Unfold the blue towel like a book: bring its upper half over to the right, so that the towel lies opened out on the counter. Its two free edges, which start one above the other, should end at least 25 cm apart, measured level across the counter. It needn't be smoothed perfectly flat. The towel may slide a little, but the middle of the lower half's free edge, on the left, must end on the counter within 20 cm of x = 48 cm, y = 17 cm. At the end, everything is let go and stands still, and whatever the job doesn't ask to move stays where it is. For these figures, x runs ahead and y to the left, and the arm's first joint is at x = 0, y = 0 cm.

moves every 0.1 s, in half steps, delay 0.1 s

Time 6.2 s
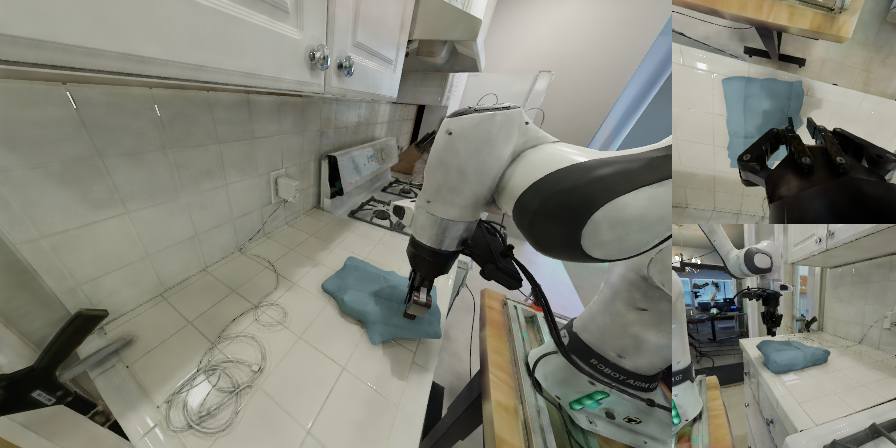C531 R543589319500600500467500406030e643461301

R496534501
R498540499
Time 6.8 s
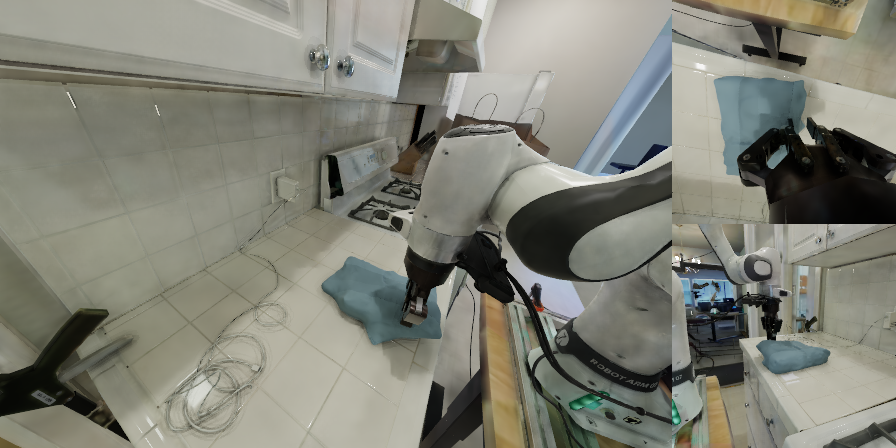C531 R543595319499600500466500406030e638461303

R497522503
R497522503
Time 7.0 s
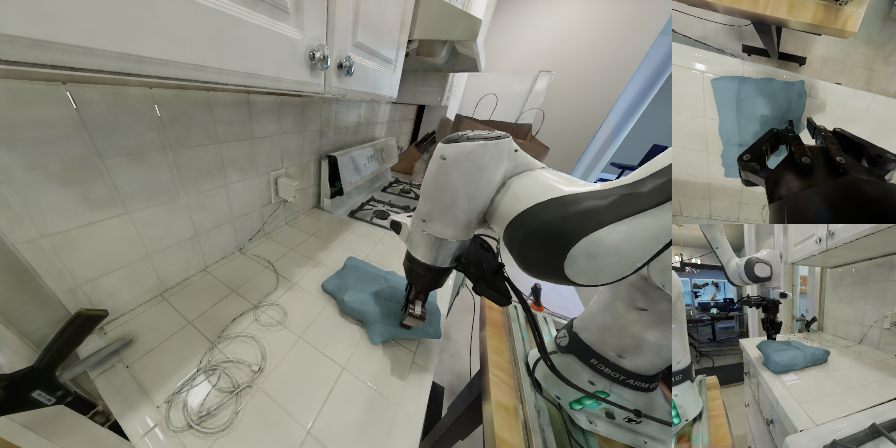C531 R543597319499600500466500406030e637461303

R497524503
R497520503
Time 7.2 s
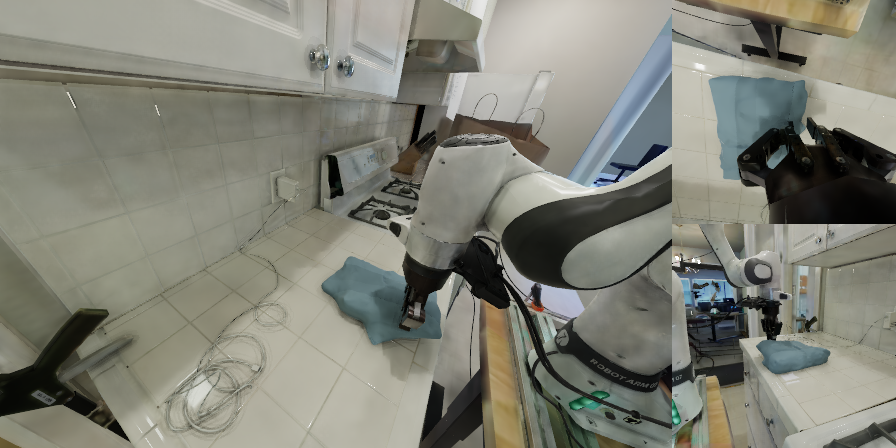C531 R542598319499600500466500406030e636461303

R499514504
R499510504
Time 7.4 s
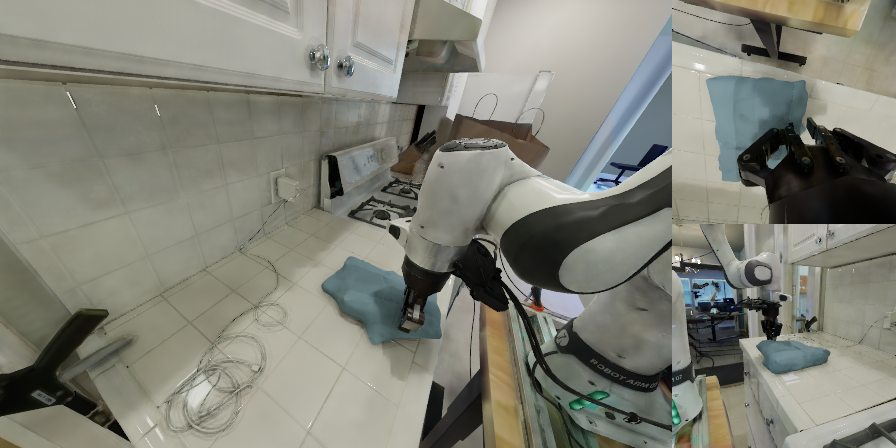C531 R542599319499600500466500406030e635461304

R498506506
R498504506
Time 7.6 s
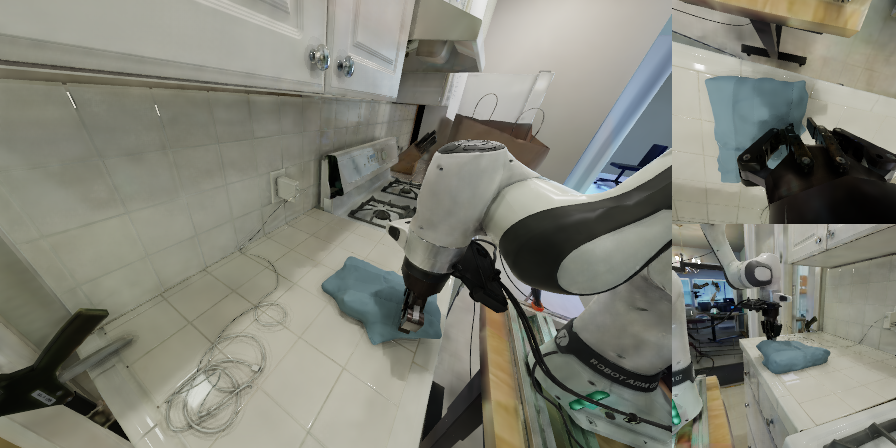C531 R543599319500600500466500406030e635461304

R498504506
R498504506
R497504505
R497502503
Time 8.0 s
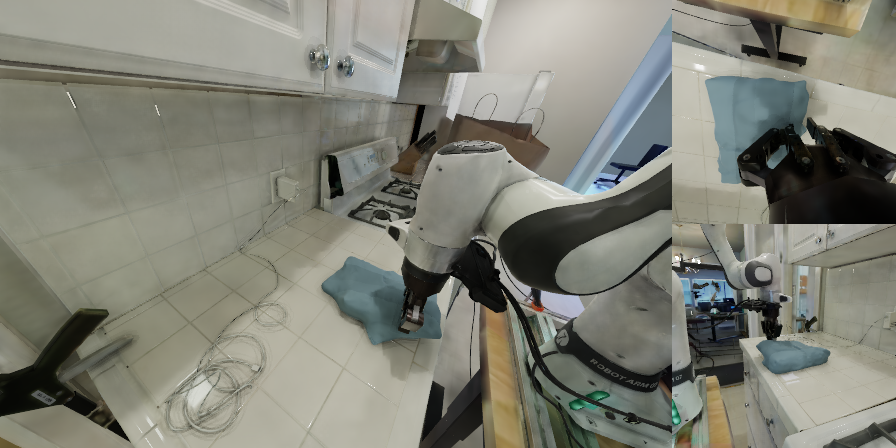C531 R543599319500600500466500406030e635461304

R498502501
hold
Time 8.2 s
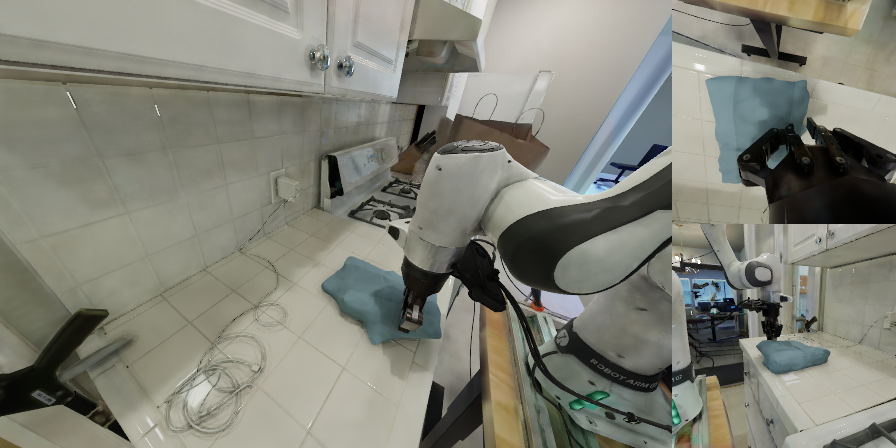C531 R543599319500600500466500406030e635461304

hold
hold
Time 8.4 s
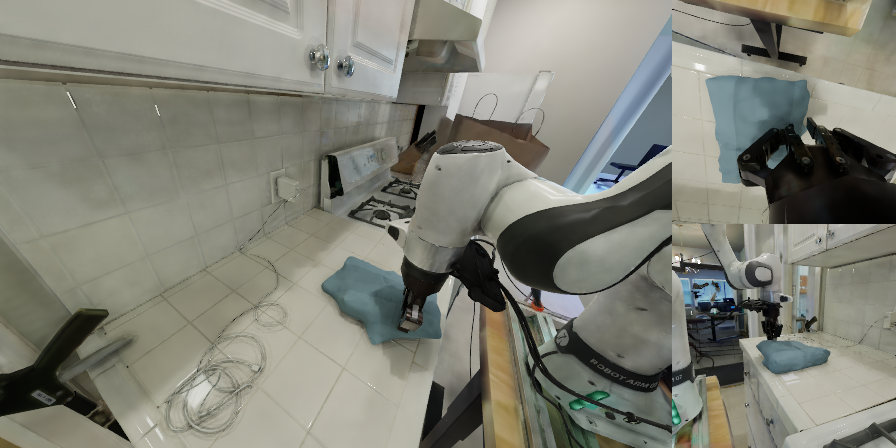C531 R542599320500600500466500406030e634461304

hold
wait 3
R501502498500500500469
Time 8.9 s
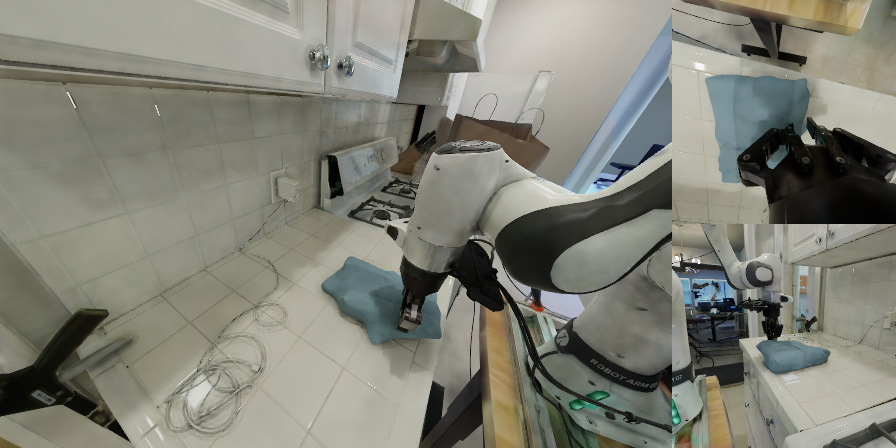C531 R542599320500600500466500406030e634461304

R501502498500500500469
R502502499500500500472
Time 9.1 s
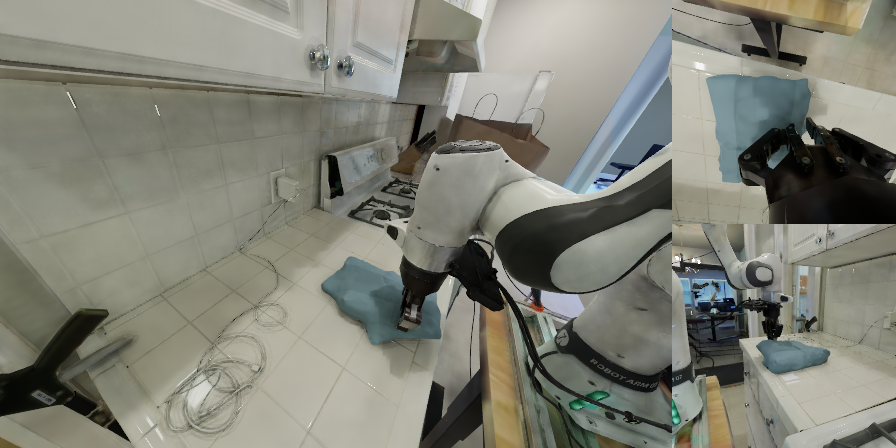C531 R542599320499600501466500406017e634461304

R503504497499500498482
R503504495499500498492
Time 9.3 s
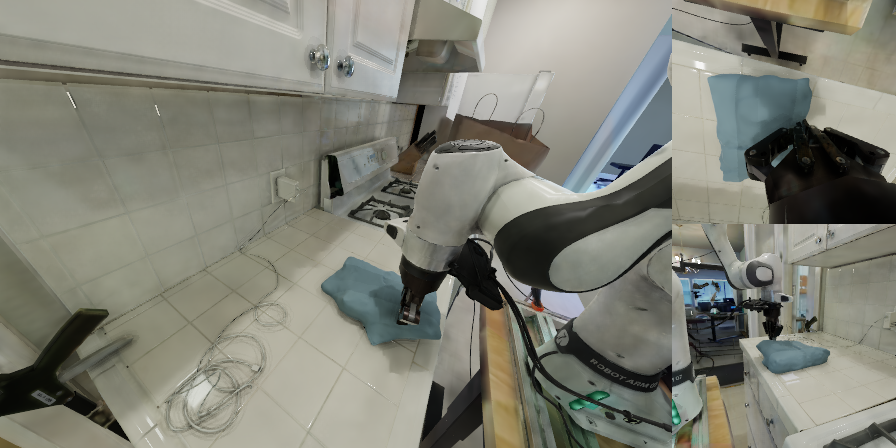C531 R542599320499600501466500406007e634461304

R503504495499500498493
R503504495499500498493
R503504495
R503504495
R503504495
R503504495
R509484504493500502493
R513464514486500505493
R520438526477500510493
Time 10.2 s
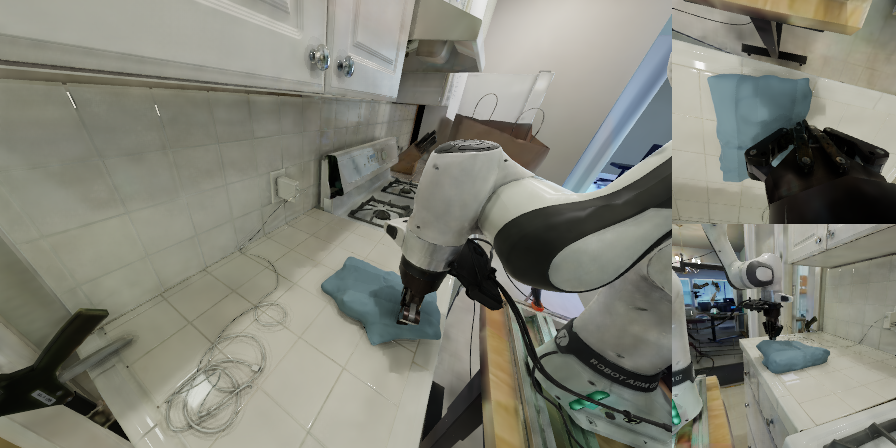C531 R542599320499600499466499406007e634461304

R526412534469500515493
R531392539466500520493
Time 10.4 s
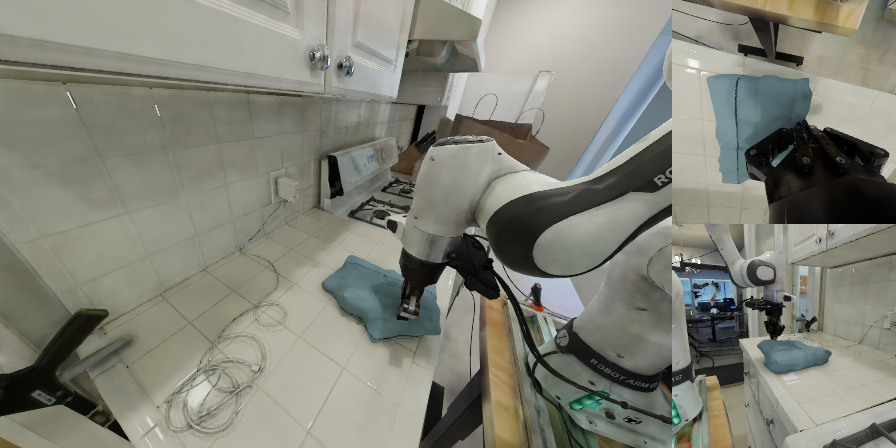C531 R543596324498600493465493407007e637461304

R534382536463498523493
R527406517472496520493
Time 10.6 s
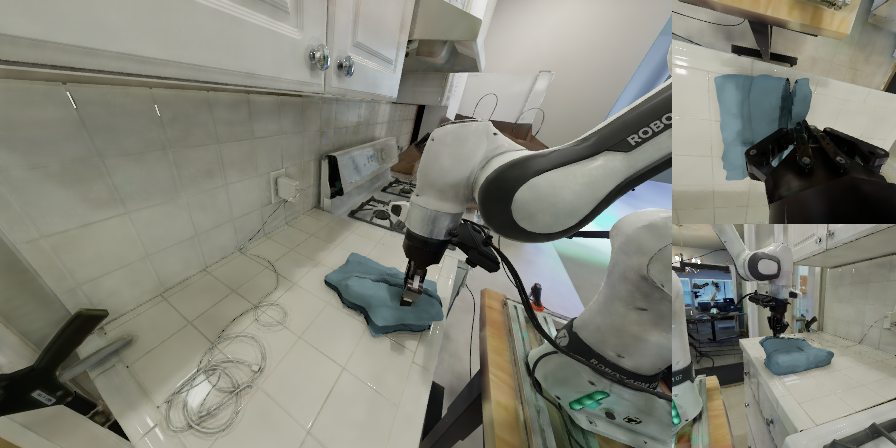C531 R545590329494599485464484408007e643461304

R517432498481496516493
R506458483489494510493
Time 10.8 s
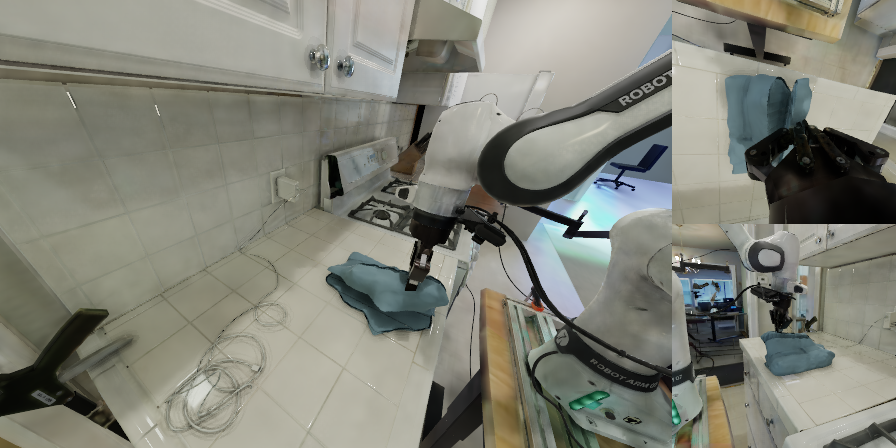C531 R547584332490598480464478409007e648462304

R502474476492494506493
R502480476492496506493
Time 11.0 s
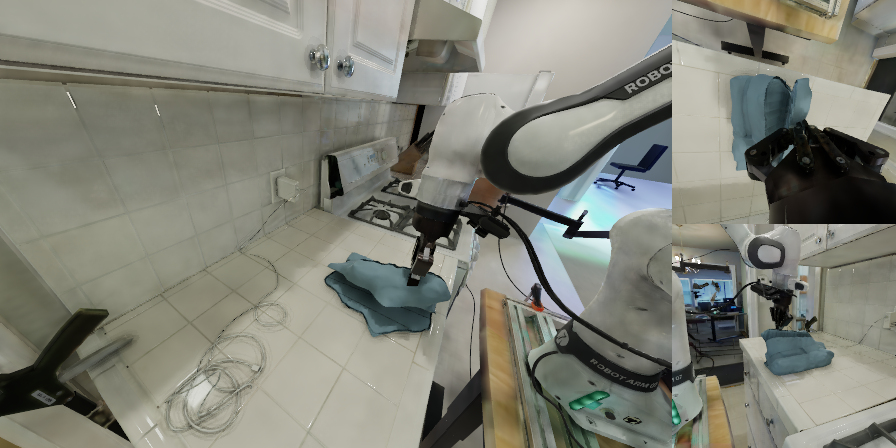C531 R547584331490597480465478409007e649462304

R502480478492496506493
R503480482495498505493
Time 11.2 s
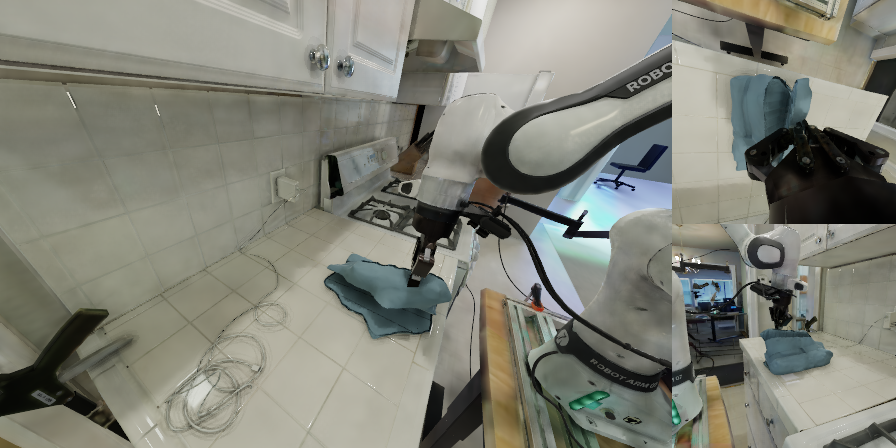C531 R546583330489597478466476409007e650462304

R504484491
R505490495
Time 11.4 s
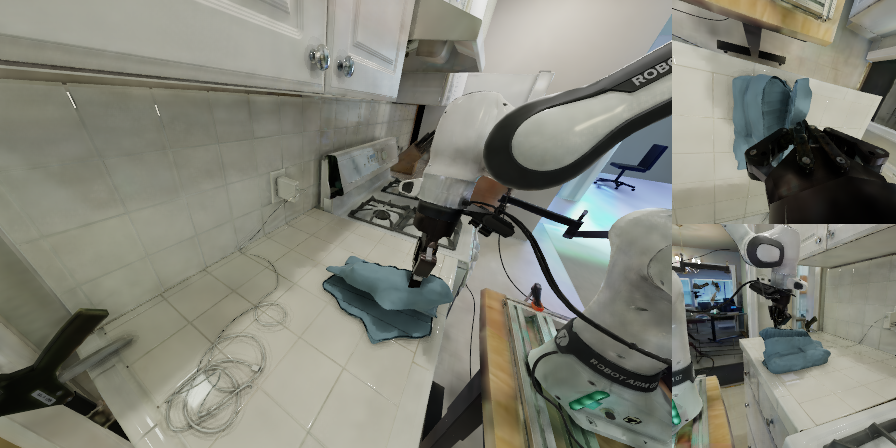C531 R547582329489597477467475409007e651462303

R504496499
hold
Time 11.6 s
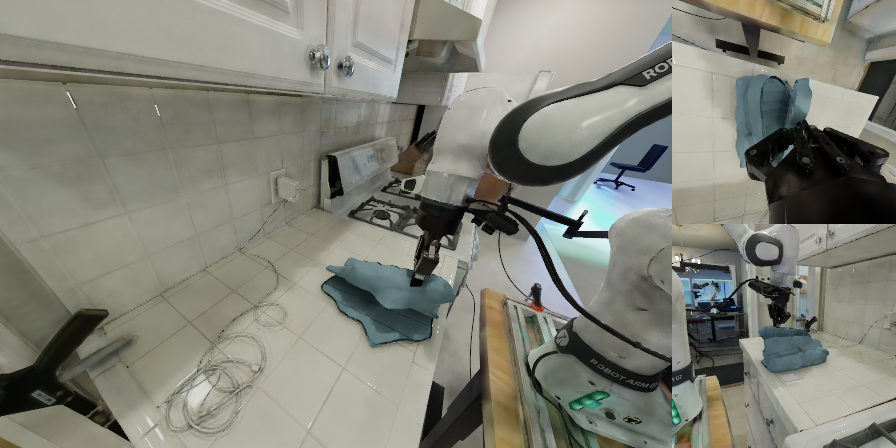C531 R547581328488597477467474409007e653462303

hold
R499504502
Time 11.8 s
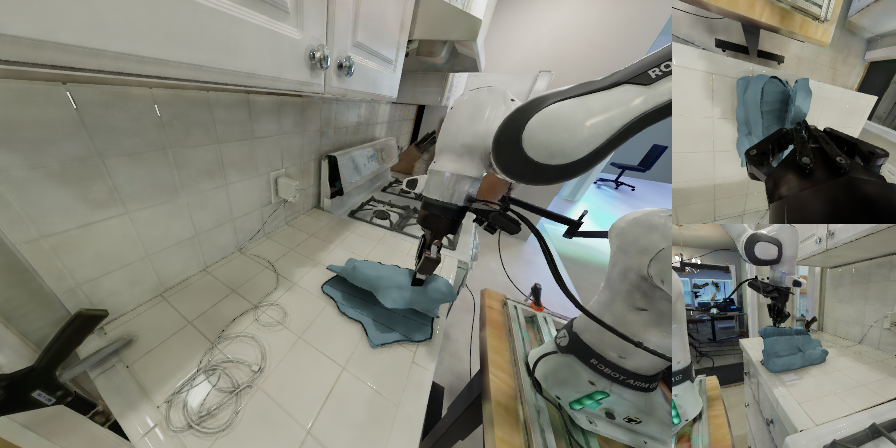C531 R547581328488596477467474409007e653462303

R498504501
R498504501
R498504501
R498504501
R498504501
R498504501
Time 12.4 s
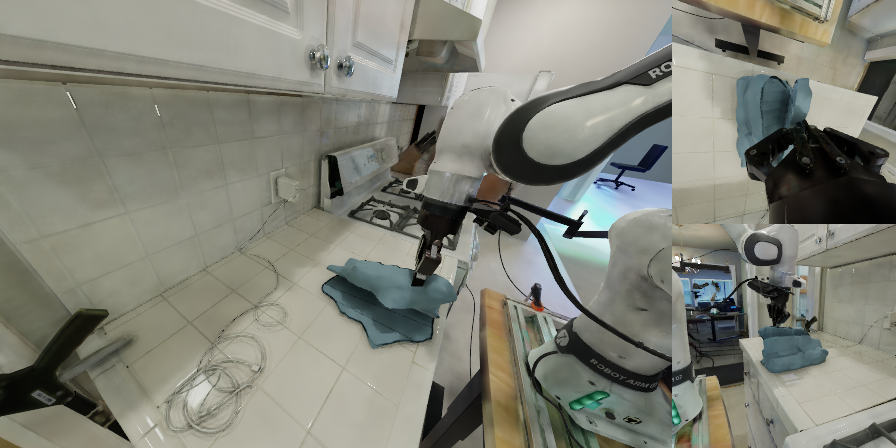C531 R547581328488596477467474409007e653462303

R498504501
hold
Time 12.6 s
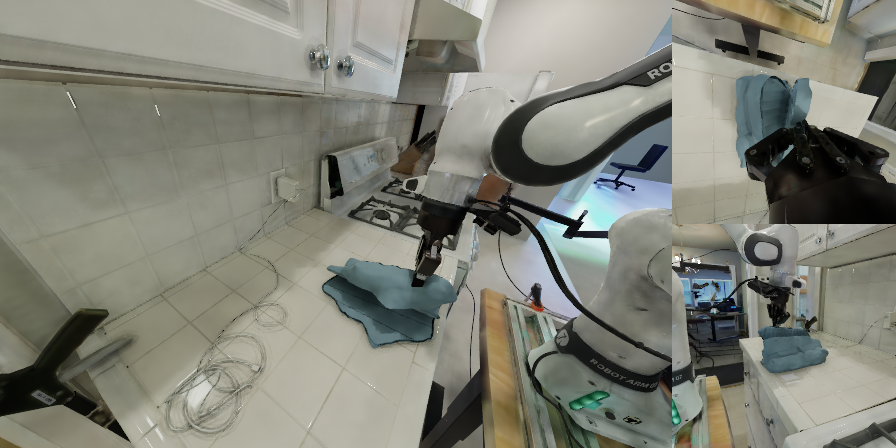C531 R547581328488597477467474409007e653462303

hold
R495498503
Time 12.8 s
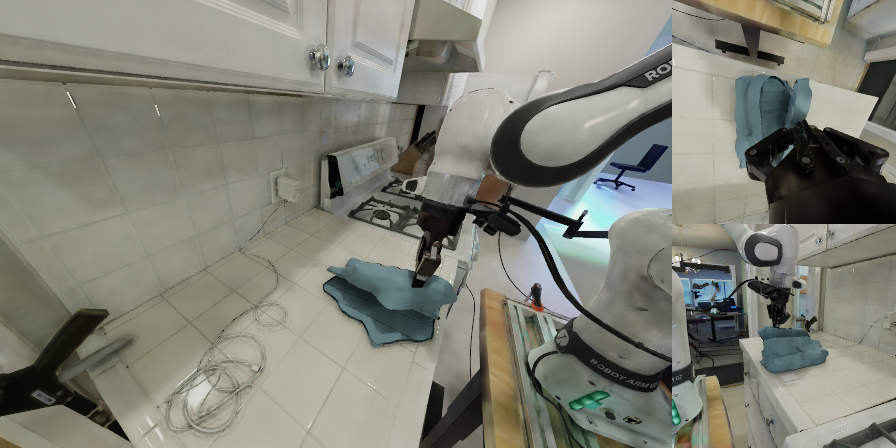C531 R548582328488597477467474409007e653462303

R495498503
R495496503
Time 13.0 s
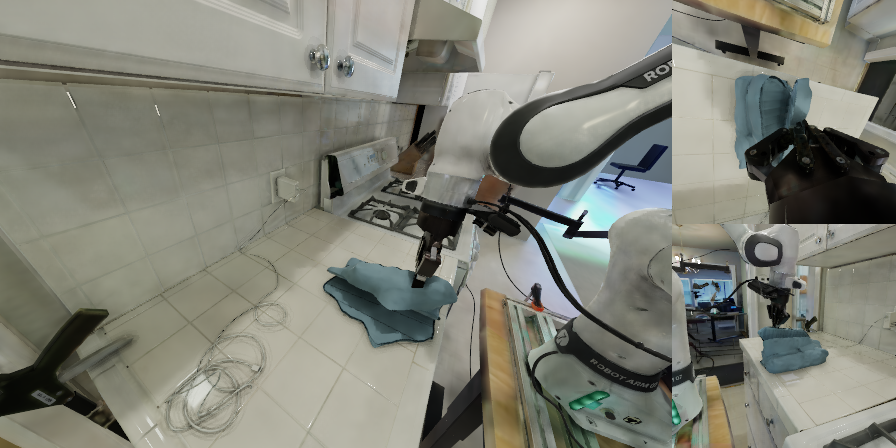C531 R548582328488597477467474409007e653462303

R495496503
R506474524490500508493
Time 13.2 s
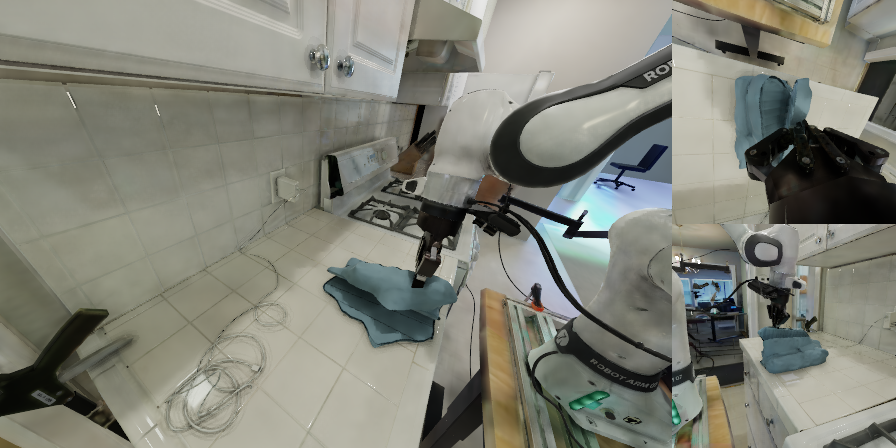C531 R548582328488597477467474409007e653462303

R519450544478500515493
R533438564468500519493
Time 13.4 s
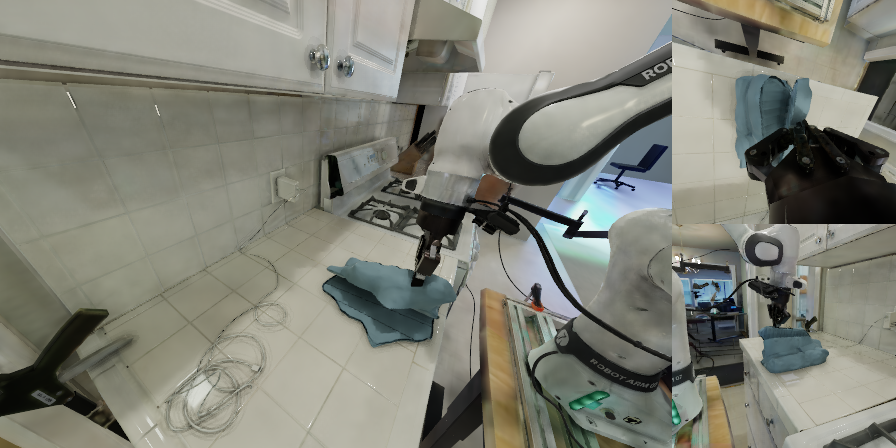C531 R547580330486596474467471410007e653462304

R545430574466500520493
R545436565468498519493
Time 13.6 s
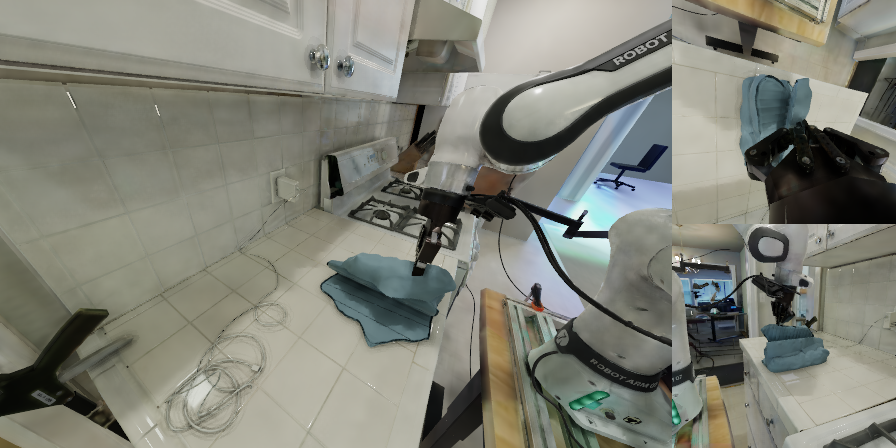C531 R550576337482592466468462413007e655463305

R545444564468498519493
R546454562466496518493
